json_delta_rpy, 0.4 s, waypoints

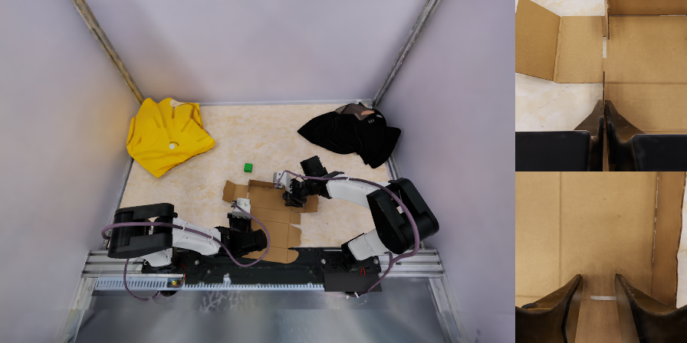R 225 -107 21, 6 70 -71, 99 -11 -2, 33. L 176 57 27, 92 -10 -37, -11 -99 -1, 1. Camera -111 -19 855, 49 3 -87, 0 -100 -3

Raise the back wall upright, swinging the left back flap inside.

{"right": {"position": {"x": -13.8, "y": -16.2, "z": -19.3}, "rotation": {"roll": -4.5, "pitch": 3.4, "yaw": -2.0}, "grip": 0.35}, "left": {"position": {"x": 5.9, "y": -0.6, "z": 7.8}, "rotation": {"roll": 2.1, "pitch": 16.2, "yaw": -0.3}, "grip": 0.00}}
